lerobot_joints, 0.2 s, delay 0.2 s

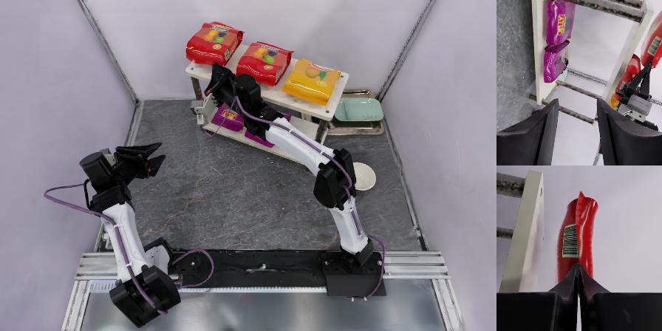R joints 44 125 120 6 0 -105, 503 130 402, 72 69 2, -18 16 97, 1. L joints 31 49 44 -23 44 -76, 284 307 277, 89 -28 -35, 37 3 93, 40. Camera -167 11 973, 50 2 -87, 0 -100 -3
{"right_j1.pos": 43.6, "right_j2.pos": 124.9, "right_j3.pos": 120.1, "right_j4.pos": 5.8, "right_j5.pos": 0.3, "right_j6.pos": -104.8, "right_grip.pos": 2, "left_j1.pos": 31.1, "left_j2.pos": 49.3, "left_j3.pos": 43.5, "left_j4.pos": -23.3, "left_j5.pos": 44.4, "left_j6.pos": -76.4, "left_grip.pos": 47}

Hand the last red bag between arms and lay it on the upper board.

{"right_j1.pos": 43.3, "right_j2.pos": 123.7, "right_j3.pos": 120.9, "right_j4.pos": 7.7, "right_j5.pos": -1.1, "right_j6.pos": -105.7, "right_grip.pos": 0, "left_j1.pos": 31.2, "left_j2.pos": 50.0, "left_j3.pos": 43.8, "left_j4.pos": -22.7, "left_j5.pos": 42.0, "left_j6.pos": -76.2, "left_grip.pos": 47}
